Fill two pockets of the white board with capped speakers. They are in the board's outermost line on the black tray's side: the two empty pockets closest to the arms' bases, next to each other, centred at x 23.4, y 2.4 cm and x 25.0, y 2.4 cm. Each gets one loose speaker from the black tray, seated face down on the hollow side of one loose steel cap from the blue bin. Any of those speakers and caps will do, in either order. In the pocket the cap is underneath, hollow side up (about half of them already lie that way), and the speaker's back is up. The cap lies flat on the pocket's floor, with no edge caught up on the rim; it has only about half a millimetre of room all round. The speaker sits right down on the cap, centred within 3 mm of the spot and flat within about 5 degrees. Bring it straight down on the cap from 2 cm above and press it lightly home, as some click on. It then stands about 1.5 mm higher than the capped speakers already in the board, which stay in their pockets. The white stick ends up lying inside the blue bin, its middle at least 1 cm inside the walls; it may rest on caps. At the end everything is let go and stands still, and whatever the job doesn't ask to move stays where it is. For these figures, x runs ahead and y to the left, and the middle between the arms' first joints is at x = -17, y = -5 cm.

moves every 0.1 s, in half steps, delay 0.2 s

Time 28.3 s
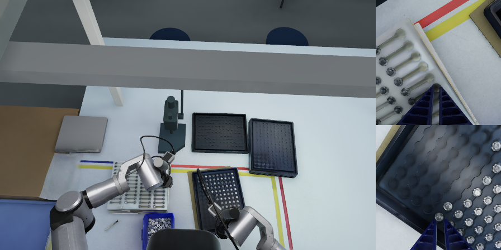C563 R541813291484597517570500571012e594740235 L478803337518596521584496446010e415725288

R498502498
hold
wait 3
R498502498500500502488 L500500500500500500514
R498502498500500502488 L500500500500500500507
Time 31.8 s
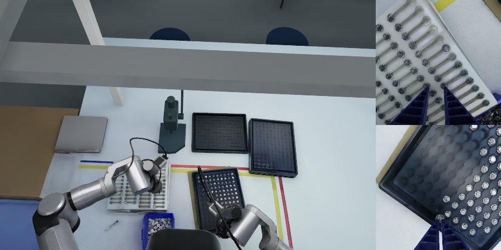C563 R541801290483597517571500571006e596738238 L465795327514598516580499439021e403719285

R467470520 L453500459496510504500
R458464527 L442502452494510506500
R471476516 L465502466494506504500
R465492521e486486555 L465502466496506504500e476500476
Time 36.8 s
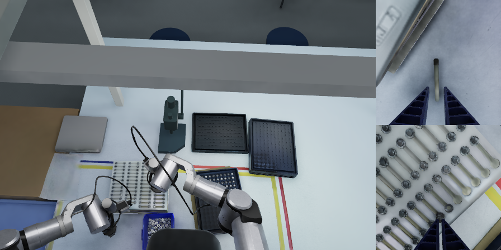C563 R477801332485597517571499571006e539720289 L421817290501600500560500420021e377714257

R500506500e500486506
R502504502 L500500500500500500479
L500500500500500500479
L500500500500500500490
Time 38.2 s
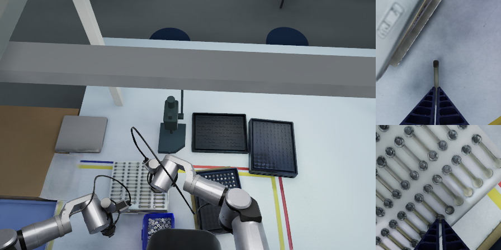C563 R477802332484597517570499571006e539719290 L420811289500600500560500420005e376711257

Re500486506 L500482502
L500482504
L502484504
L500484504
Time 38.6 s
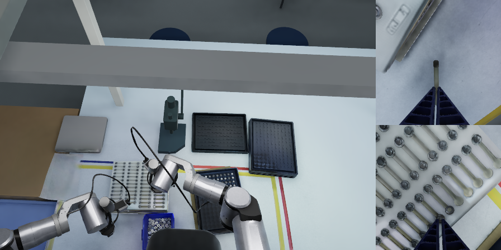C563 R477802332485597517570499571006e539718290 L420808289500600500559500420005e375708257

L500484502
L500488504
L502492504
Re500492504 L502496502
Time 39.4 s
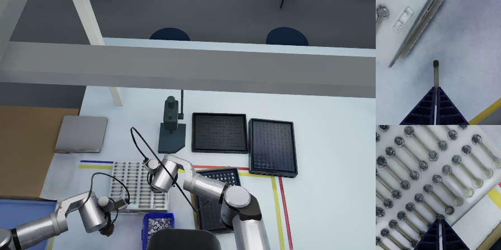C563 R477802332485597517570499571006e539717291 L420805290500600500560500420005e375707257

hold
hold
R502500500
hold
R502500500500500500514
R502500500500500500506
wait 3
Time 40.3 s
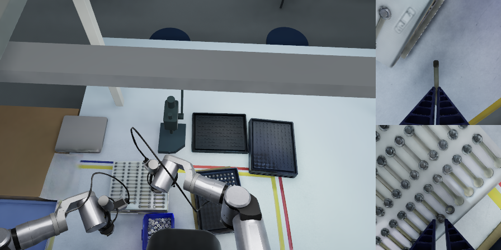C563 R477802332485597517570499571012e539716291 L420805290501600500560500420005e375707257

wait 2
R500488500
R500478500
R517462491
R537452479
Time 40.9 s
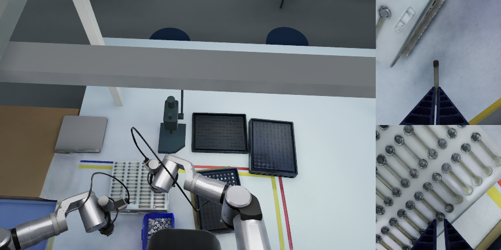C563 R477801332485597516570499571012e540716291 L420805290501600500560500420005e375707257

R529464484
R532486476 L502484500
R550500464 L502466500
R563504461 L502458502
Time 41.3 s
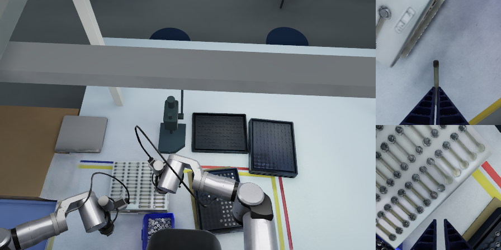C563 R484794328484597517571499571012e551713292 L420804289500600500560500420005e375705257

R536502473 L500474502
R538500475 L526480498
R552500468 L552476494
R563502461 L570474495
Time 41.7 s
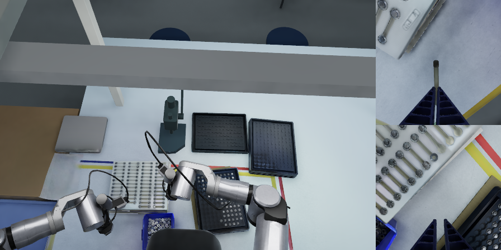C563 R494794322484597517571499571012e562714290 L421797289500600500560500420005e375703259

R538502473 L544484497
R538502473 L548494494
R552500468 L562498491
R563502461 L578498492500500498495
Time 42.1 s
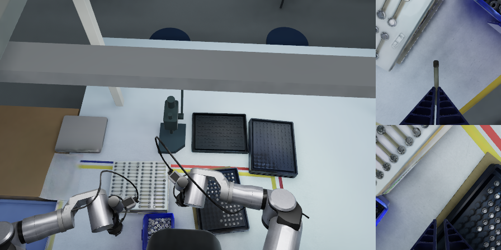C563 R504794317485597517571499571012e572713287 L431794289500600500560500420005e378708263

R536502475 L546500497
R536502473e542506471 L546500495
R550500468500500502500e555502460 L560500492
R563502461 L576500490
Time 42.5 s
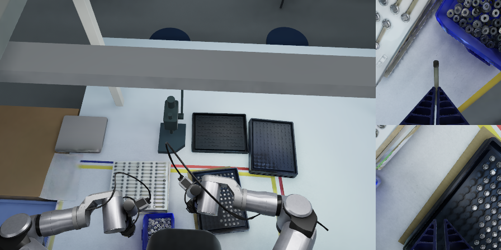C563 R514795311485597517571499571012e582712283 L443793287501600500561500421005e385716270

R536500477 L544500497
R536500475 L546500497e539498537
R548500470 L560500494e556498548
R561502463 L574500491
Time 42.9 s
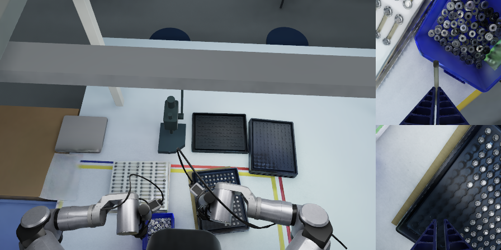C563 R525795304484597517571500571012e593711274 L456793286501600500561500421005e396722278

R536500475 L544502495
R533518480500498502500 L536520497
R538534477 L542536497e544502525
R548542468 L547540490e548498527
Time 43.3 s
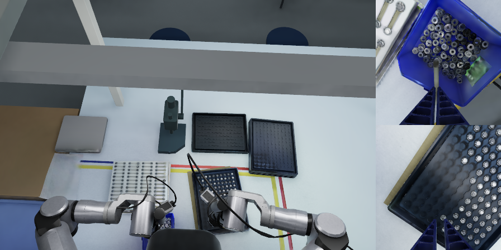C563 R534796299483597517570500571012e601708267 L467794285501600501561500421005e406723284

R527524480 L524524498
R509522491 L508528499
R500524500e497524492 L500534502
R500526498e495526492 L498536496e502504500
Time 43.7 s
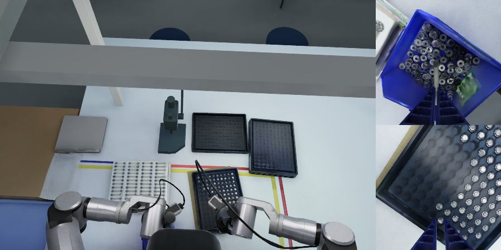C563 R540802295483597517570500571012e604708262 L473800284501600501561500420005e412724287

R500520502 L500530496e504500502
R498516504 L498524500
R498514502 L500520500
R500512500 L500516498
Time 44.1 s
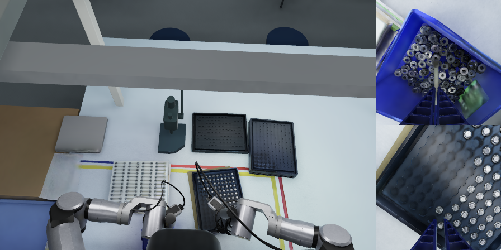C563 R540806295483597517570500571012e604712261 L473806284501600500561500420005e412725287

R500508500 L500514498
R500504500 L500514498
L502516496
L502516496
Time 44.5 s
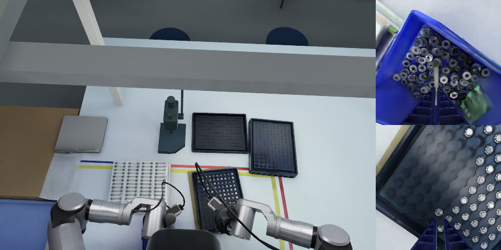C563 R540808295483597517570500571012e604712261 L473808284501600500561500421005e412726286

L500510498
L500506498
L500504498500500500514
L500502498500500500512
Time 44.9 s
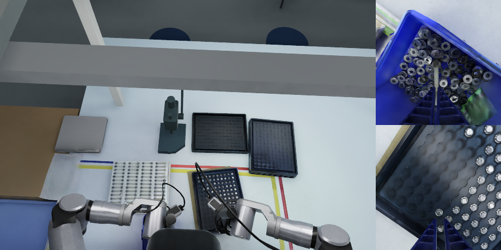C563 R540808295483597517570500571012e604713261 L473810284501600500561500420005e413727286

L500502498498500500509
hold
hold
hold
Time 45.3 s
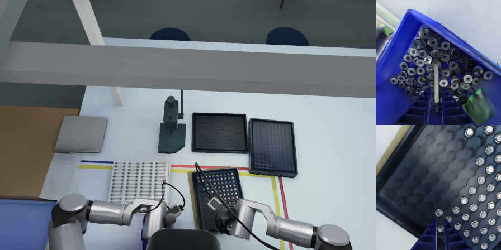C563 R540808295483597517570500571012e603713261 L473810284500600500561500421016e413727286

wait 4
R498512500 L500492498
R498526498 L500482500
R500524496 L500456502
R502516498 L500434504
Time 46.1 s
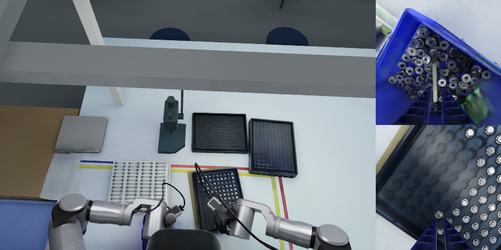C563 R540810295483597517570500571012e603713261 L473810283501600499561499420016e413726286

R500508500 L502450506
R500506498 L480456507
R500504500 L458450503
R500504500 L464454507
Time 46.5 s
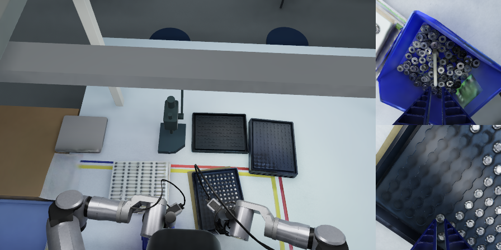C563 R540813295483597517570500571012e602715260 L472799283501600499561498421016e410721288

L456478505e456456495
L436492505e438456480
L426498503
L432500499
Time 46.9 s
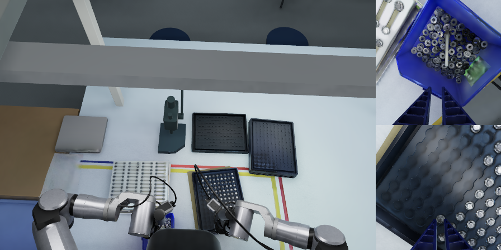C563 R540813295483597517570500571012e602716260 L461793284501600500561499420016e401714286

L430500503
L430500503
L432500501
L430498501
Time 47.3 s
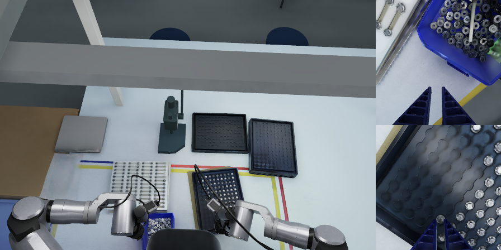C563 R540813295483597517570500571012e602716260 L449793285501600500560499420016e389707279

L432498501
L434500501
L442500500
L450500502
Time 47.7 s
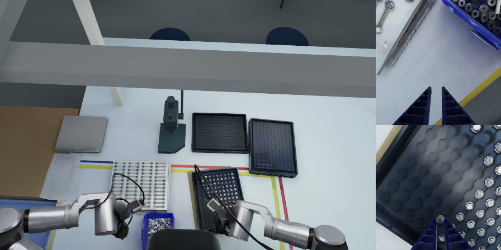C563 R540813295483597517570500571012e602716260 L433793285501600500560499420016e379698269

L460500503
L470500500
L476500500
L478500500
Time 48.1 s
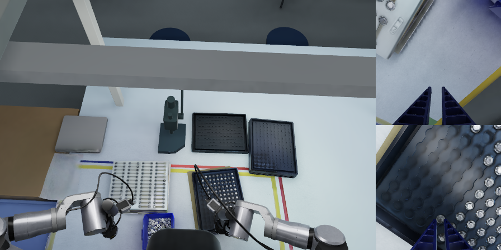C563 R540813295483597517570500571012e602716260 L425793286501600500560499420016e375693263

L480500499
L484500499
L484500499
L484500499
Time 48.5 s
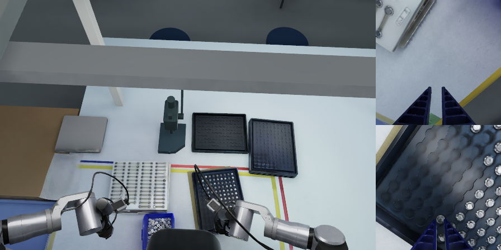C563 R540813295483597517570500571012e602716260 L422793286501600500560499420016e374690261

L486500499
L486500499
L490500499
L494502498
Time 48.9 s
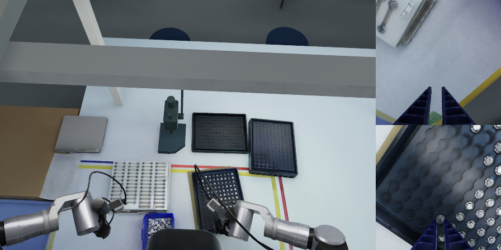C563 R540813295483597517570500571012e602716260 L420793286501600500560499420016e374689260

hold
hold
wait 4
R502502500500500500489
R502502500500500500489
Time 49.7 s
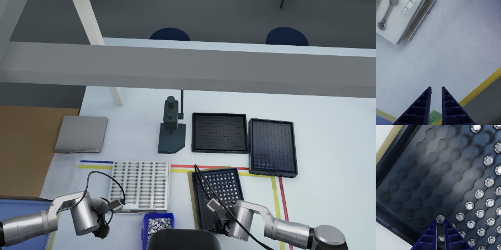C563 R540813295483597517570500571012e602716260 L419793286501600500561499420016e374688259

R502502498500502500495
R502502498500502500495
R502500498500500500495
R502498498
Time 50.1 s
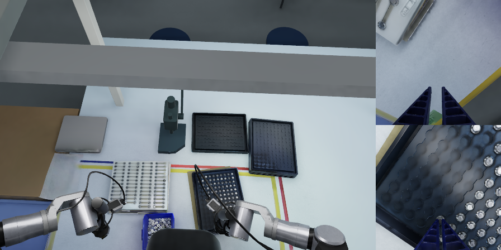C563 R540813295483597517570500571006e602715260 L419793286501600500561499420016e374688259

R502496498
R502484498
R502474500
R500464502
R500460502
R500474504
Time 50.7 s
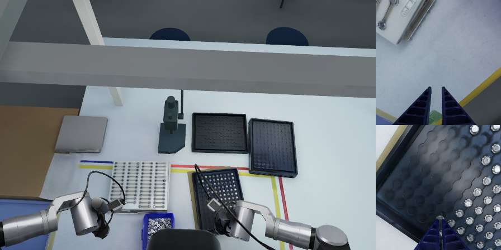C563 R540809294483597516570500571006e603714260 L419793286501600500561499420016e374688259

R500490504
hold
hold
hold
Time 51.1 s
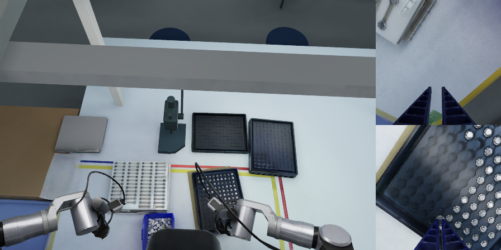C563 R540806295483597517570500571006e604711261 L419793286501600500561499420016e374688259

R500474500
R500452500
R473442520
R450440536
R435462545
R439488547
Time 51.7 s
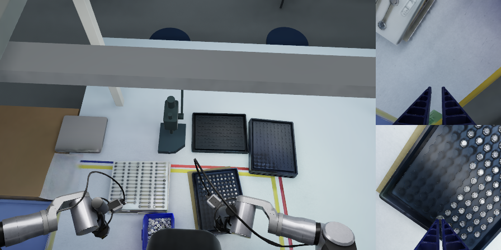C563 R535795297483597516570501571006e602709265 L419793286501600500561499420016e374688259

R443500538500502498495
R443500538e443532542
R441500540
R443498542
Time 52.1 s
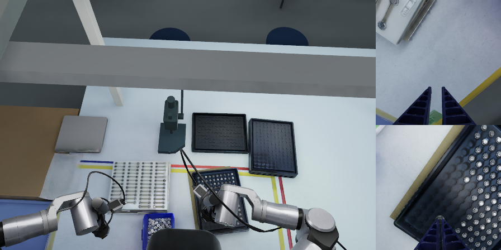C563 R523794305484597517570500571006e591713275 L419793286501600500561499420016e374688259

R443498540
R443500540
R445500538
R447500538
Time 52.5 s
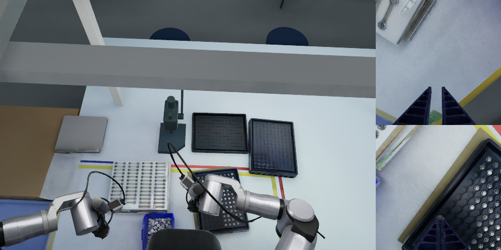C563 R511793314483597517571500571006e579716282 L419793286501600500561499420016e374688259

R443500540
R445502540e431510521
R445502538e429510517
R441500540500500498495
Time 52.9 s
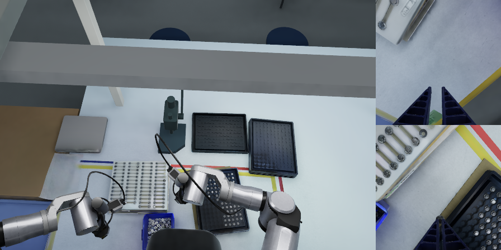C563 R499793322484597517570500571006e566717288 L419793286501600500561499420016e374688259

R443498540
R451500538
R456500533
R462500527
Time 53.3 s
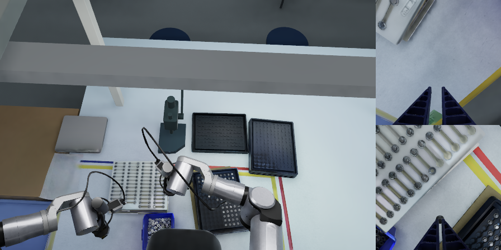C563 R489793328484597517570499572006e554717290 L419793286501600500561499420016e374688259

R470500522
R475500518
R485500511
R488504507
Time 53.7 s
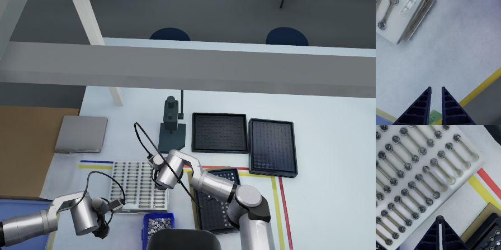C563 R481793334485597517570499571006e545716291 L419793286501600500561499420016e374688259

R490510507
R488510505
R492510505
R492508505
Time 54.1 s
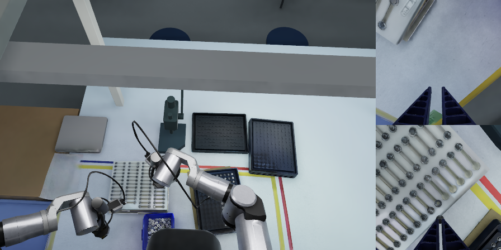C563 R479794335484597517570499571006e540715291 L419793286501600500561499420016e374688259

R492508507e484488503
R492510507e482486503
R498506504
hold
